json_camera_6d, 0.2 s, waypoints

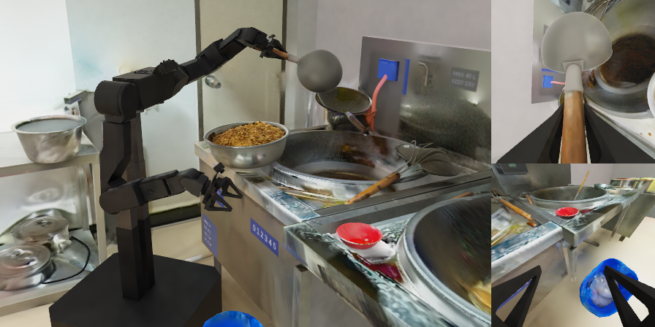R -39 128 1631, 88 44 -15, -32 35 -88, 99. L 168 -483 2173, 87 41 28, -42 91 -4, 29. Camera 789, 0 -94 -34
{"right": {"position": [-0.039, 0.128, 1.631], "rotation": [0.338, -0.826, -0.450, -0.325, 0.347, -0.880], "gripper": 0.099}, "left": {"position": [0.168, -0.483, 2.173], "rotation": [0.268, 0.084, -0.960, -0.419, 0.907, -0.038], "gripper": 0.029}}

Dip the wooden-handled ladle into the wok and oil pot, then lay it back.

{"right": {"position": [-0.039, 0.128, 1.631], "rotation": [0.337, -0.827, -0.450, -0.325, 0.347, -0.880], "gripper": 0.099}, "left": {"position": [0.177, -0.449, 2.151], "rotation": [0.260, 0.084, -0.962, -0.510, 0.858, -0.063], "gripper": 0.000}}
